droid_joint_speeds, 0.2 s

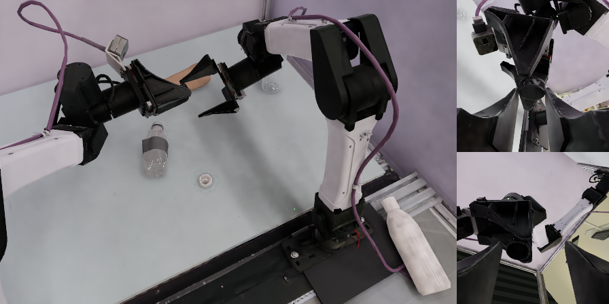R joints -3 108 77 -54 -71 64, 343 -153 200, 8 94 -33, -86 -10 -50, 74. L joints -35 118 77 40 47 -59, 350 -125 219, 12 -99 -1, -50 -7 86, 29. Camera -119 -2 700, 50 -25 -83, -44 -90 0

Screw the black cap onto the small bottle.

[0.00, 0.01, 0.02, -0.04, 0.00, -0.13, 0.00, 0.01, 0.01, 0.00, 0.03, 0.00, 0.00, 1.00]
